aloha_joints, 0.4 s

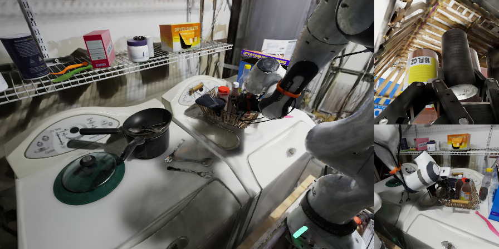R joints -87 -13 62 -153 -45 183 64, 493 -192 93, 44 -36 -82, 64 77 0, 40. Camera 13 526 557, 64 -50 -58, -60 -80 3
[-1.516, -0.224, 1.074, -2.673, -0.786, 3.190, 1.123, 0.46]

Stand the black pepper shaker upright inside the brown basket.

[-1.655, -0.242, 1.209, -2.673, -0.795, 3.223, 1.139, 0.01]
